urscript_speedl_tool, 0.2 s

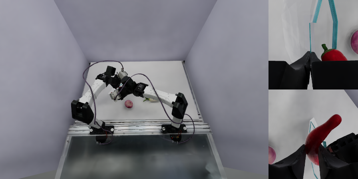R -147 728 389, -81 58 5, -38 -60 70, 22. L -155 780 488, 38 84 40, 65 7 -75, 1. Camera 951, -2 87 50, 100 2 0

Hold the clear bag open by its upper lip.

speedl(in_tool([-0.026, -0.015, 0.048, 0.04, 0.26, -0.07]), a=5) # right
rq_move(230) # right
speedl(in_tool([0.000, 0.000, 0.000, 0.00, 0.00, 0.00]), a=5) # left
rq_move(255) # left
